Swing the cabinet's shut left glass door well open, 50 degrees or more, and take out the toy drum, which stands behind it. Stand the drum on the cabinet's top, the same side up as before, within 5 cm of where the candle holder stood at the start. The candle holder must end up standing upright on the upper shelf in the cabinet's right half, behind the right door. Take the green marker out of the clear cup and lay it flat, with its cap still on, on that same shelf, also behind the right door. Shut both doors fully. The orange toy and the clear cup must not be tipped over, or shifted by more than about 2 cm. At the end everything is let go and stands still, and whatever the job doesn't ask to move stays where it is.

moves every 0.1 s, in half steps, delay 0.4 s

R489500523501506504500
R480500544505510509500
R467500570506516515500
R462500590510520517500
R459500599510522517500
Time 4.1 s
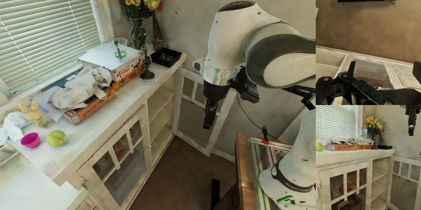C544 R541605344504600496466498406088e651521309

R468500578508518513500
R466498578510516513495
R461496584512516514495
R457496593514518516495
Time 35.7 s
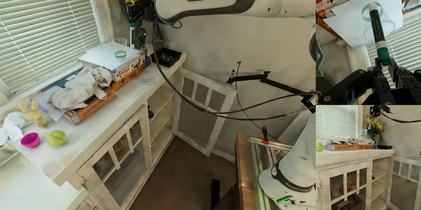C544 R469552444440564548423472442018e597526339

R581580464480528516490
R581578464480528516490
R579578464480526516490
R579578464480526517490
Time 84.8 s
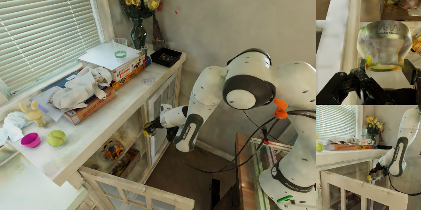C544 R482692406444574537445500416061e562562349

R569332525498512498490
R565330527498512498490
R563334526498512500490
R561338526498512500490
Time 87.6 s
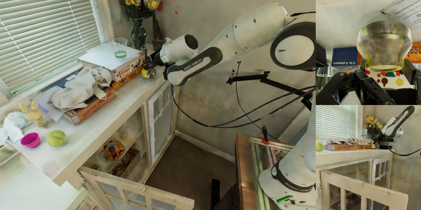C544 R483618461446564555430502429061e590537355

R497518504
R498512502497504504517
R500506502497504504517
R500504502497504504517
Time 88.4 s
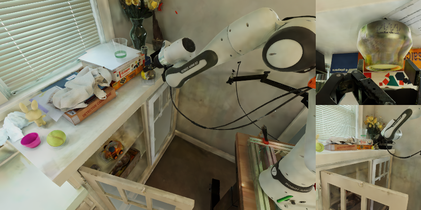C544 R482622463446564554430502429071e588540357

R502504500
hold
hold
hold
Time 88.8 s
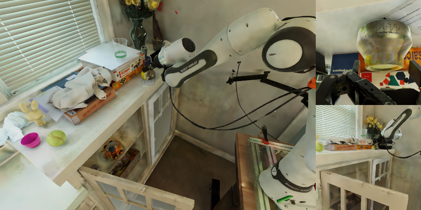C544 R482622463446564554429500430078e588540357

hold
hold
hold
hold
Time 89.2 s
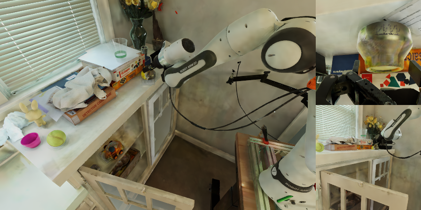C544 R482623463447565555429500430078e588540356

hold
R512490487
R521480475
R539468453
R556458431
R561456423496498499500
R559464405494496497491
R552476394494494497491
R545486387494492497493
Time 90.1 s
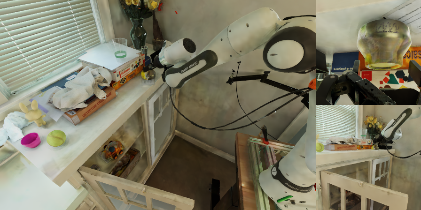C544 R483621462446563555429501430078e589538355

R532500379497490496489
R524510378497488496488
R518516377497488496491
R518512408496490497500
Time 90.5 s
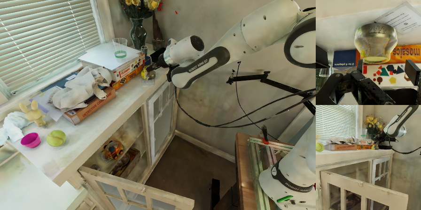C544 R488616452445564554430500429069e594532348

R518512412496490497489
R518512412496490497489
R513514399497488496492
R509510412497490496500
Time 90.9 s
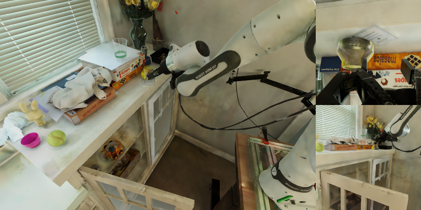C544 R488618436443565550434501425057e597527342

R510510409496490497489
R512510409498488498489
R513514401499486496492
R515510419499490496500
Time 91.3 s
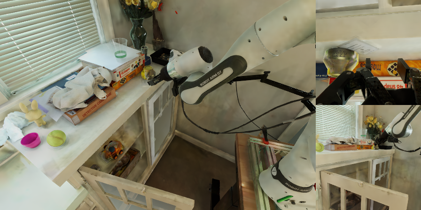C544 R488621427442566547437500422046e599526338

R513508415496490497491
R510508411496488497491
R511510401496486497494
R513506419498488498500
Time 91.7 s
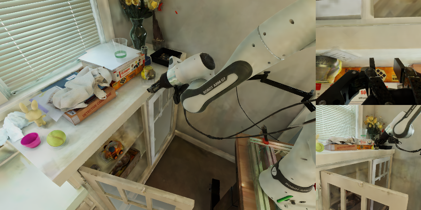C544 R487624413440568543443501418035e600524334

R511506415498486498492
R510508411498486498492
R509510400499484496495
R509506416498486498500
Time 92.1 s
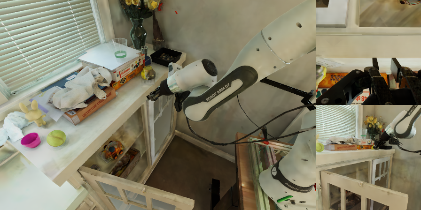C544 R486627402439569538447500415026e600523331

R508504410496486497495
R508504410496484497494
R507508400497484496495
R509504416498486498500
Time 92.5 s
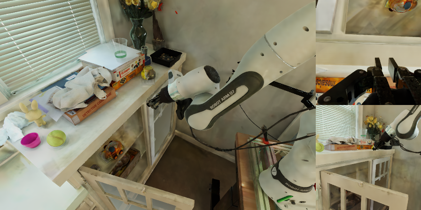C544 R486630391437570534453501412018e601522329

R507504412498486498500
R508504408498484498500
R507506400498482498500
R509502418498486498500
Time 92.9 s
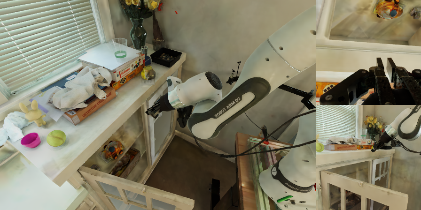C544 R485632381436571530458500409013e602522327

R509502416498484498493
R509504414499484496493
R509506402499482496495
R508502420498484498500
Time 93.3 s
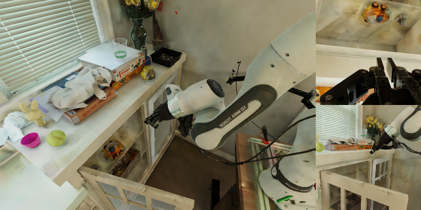C544 R484634367435573524466500406013e602522325

R509502416498484498500
R509502414498484498500
R507506402499482496494
R509502418498484498494
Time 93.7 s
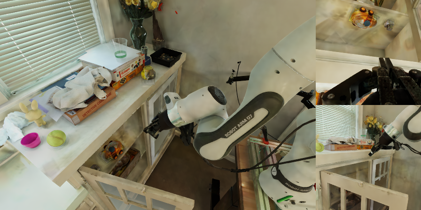C544 R483637355435574518473500404006e602521323

R507504416499484496500
R507506416499484496500
R506510406499482496500
R506508422499484496500
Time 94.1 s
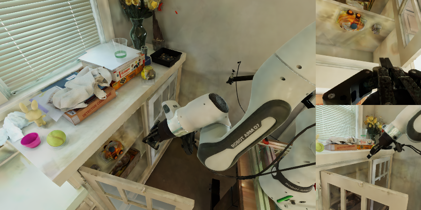C544 R482639343435575513481500402002e602521321

R506512420499484494500
R505514418499484494500
R502520405499482492500
R502516422499486494500
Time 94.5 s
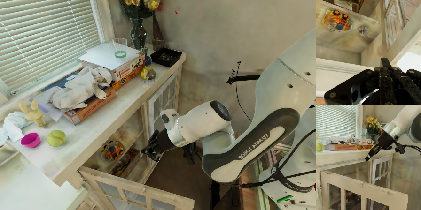C544 R481640331435575507489500401000e601521319

R499518419499484494500
R495516417501482494500
R492518408501480492500
R492514424499484494500
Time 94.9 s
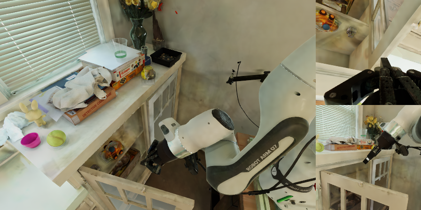C544 R482641320436576502497500400000e601522317

R492524422499486492500
R492534424499486492500
R493542418499484492500
R491562432499488490500
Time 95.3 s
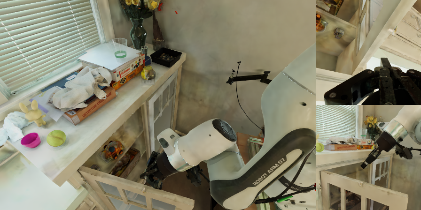C544 R481644308437578497505501400000e599522315

R492580453501490490500
R490586468501494490500
R490584483501496492500
R487578488501498494500
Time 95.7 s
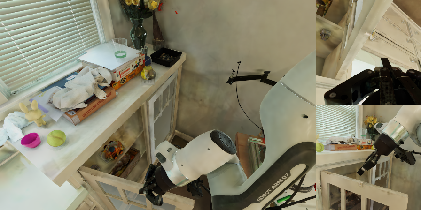C544 R481648297439579493512500401000e595524313

R492552503500500498500
R496528518498504500500
R505510537498506500500
R511498552498510500500
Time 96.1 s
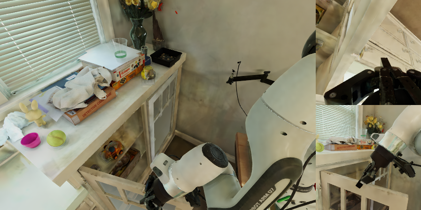C544 R482660293444583492515501401000e586528311

R526494566498512502500
R539492574498514502500
R545492574498514502500
R550492581496516499500
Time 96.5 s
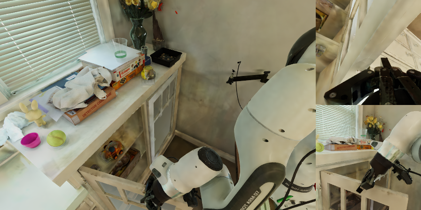C544 R481666297445583494512501401000e581531311

R552490583494518499500
R552486583494520501500
R543484558494516501500
R539484560494516501500
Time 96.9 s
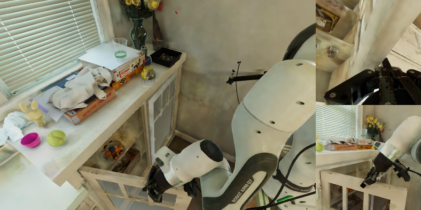C544 R483666308443582499506503400000e581531315

R534484563494518501500
R533484575494520501500
R527484558496516501500
R522484561496516503500
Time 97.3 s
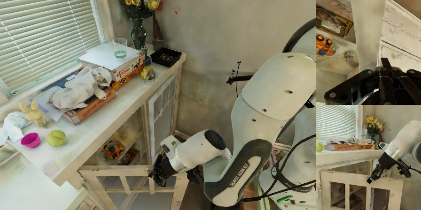C544 R488667320443582503499503400000e583530319

R519484571496518503500
R518484581494520503500
R514486562494518501500
R509486570494518503500
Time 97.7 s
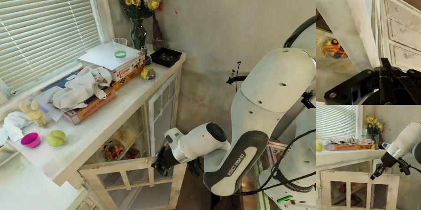C544 R491667332443582508490503401000e584530322

R503486573496518503500
R496486580496520503500
R494490560496516503500
R487494565494516503500
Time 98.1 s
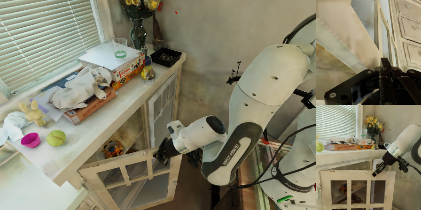C544 R493667343443581513481503402000e584530326

R481500570494516501500
R475504579494516501500
R480506564494514501500
R473506567494514501500
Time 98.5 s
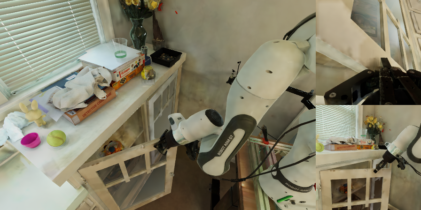C544 R493665355443580518473503404000e585530328

R469508571494514501500
R462508578494514501500
R468508560494510499500
R463510566494510499500
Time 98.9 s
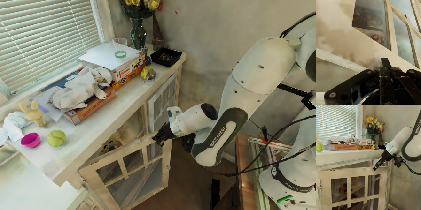C544 R491665366444580523466503406000e584532332

R459510569494512501500
R452510576494512501500
R460510559494510501500
R453510562494508501500
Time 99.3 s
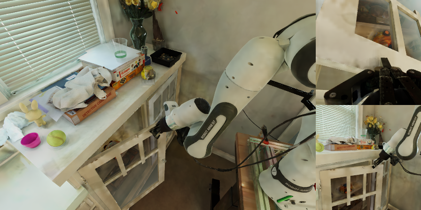C544 R488665376444579526461503408000e582534335

R449510566494508501500
R440510571494510501500
R451508554494508501500
R446508555494508501500
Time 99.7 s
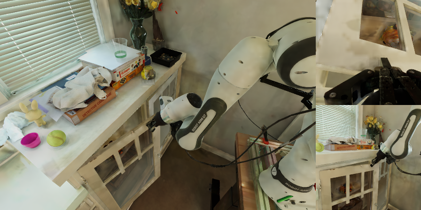C544 R483665386445579528457503410000e579537338

R444510559494508499500
R449510552494506499500
R454510542494506499500
R466508530494504501500
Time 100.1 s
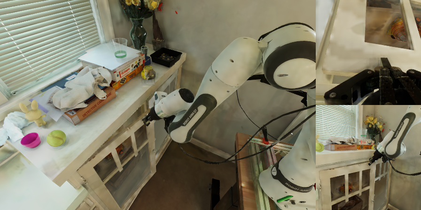C544 R476666397446578530454502411000e576541342

R475510519494504501500
R485508510494502499500
R488506502494502499500
R501496492496502501514
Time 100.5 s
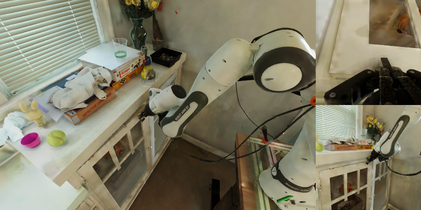C544 R470666404446578531452502412000e573545345

R516490484496502501507
R546468470497502504530
R577448454497502506521
R607420439497504506540
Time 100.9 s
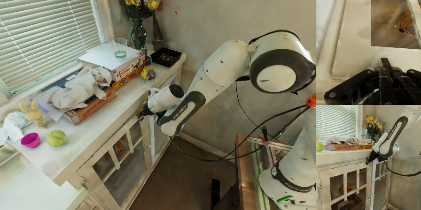C544 R469667405447578532452502412001e572546345

R626398432497504506540
R603414441496504503540
R592424446496502501540
R579436450496502501540
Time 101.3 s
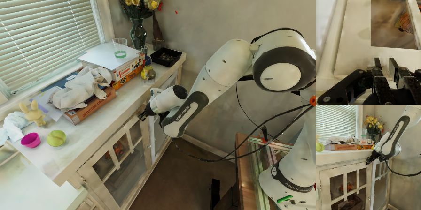C544 R472664404445577533452503413024e575543344

R558456459496502501533
R541470467496502501524
R525482475494502501515
R516488482496502501507
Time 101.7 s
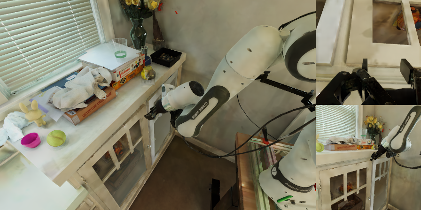C544 R485653399444575534451502413060e585533339

R512490485
R512490485
R510490487
R508492489
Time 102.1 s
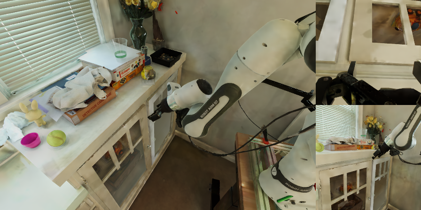C544 R489650396444575534451502413088e590529337

R503494492
hold
hold
R500504502
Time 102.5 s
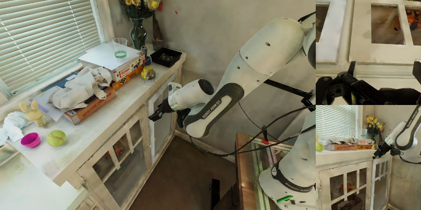C544 R490649395443575534450501413088e591528336

R498504502
R498504502
R498504502
R498504502
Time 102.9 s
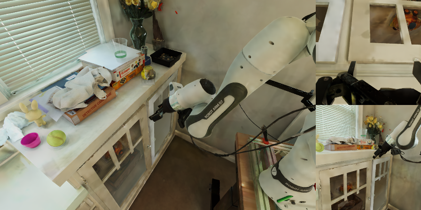C544 R491648394443575533450500414088e592528335

R498504502
R498504502
R498504502
R498502502
R498502502
R498502502
R498502502
R496502501
R496502501
R496502501
R498500502
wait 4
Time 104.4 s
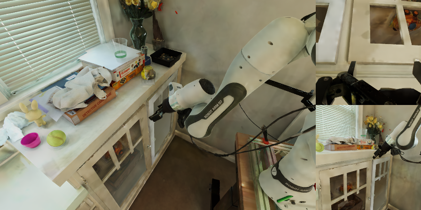C544 R491649394443575533450500413088e592528336

done
